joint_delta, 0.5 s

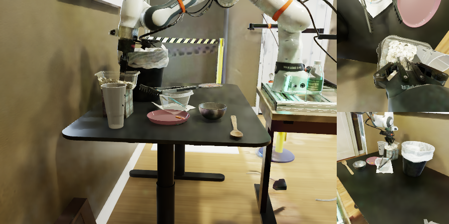R joints 5 54 21 -70 -21 130 11, 753 271 179, 16 8 -98, -29 96 3, 21. Camera 328 1552 388, 16 -95 -27, -99 -17 0

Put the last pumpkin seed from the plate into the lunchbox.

R501481494483494506493501
